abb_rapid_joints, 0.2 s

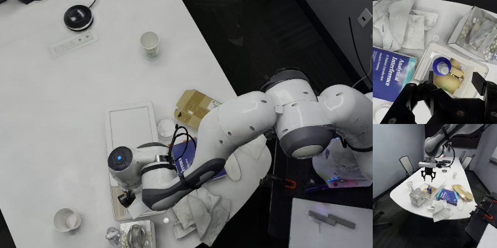R joints 4 44 16 -89 -2 128 64, 649 236 235, -11 17 -98, 75 66 3, 70. Camera 486 355 1483, 5 -31 -95, -99 -15 0
MoveAbsJ [3.5,43.9,16.0,-89.0,-1.8,128.4,63.8], vmax, fine, tool0;
g_MoveTo 69.5;

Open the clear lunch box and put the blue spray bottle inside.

MoveAbsJ [2.4,39.4,16.4,-94.7,-1.1,127.9,63.7], vmax, fine, tool0;
g_MoveTo 70.0;
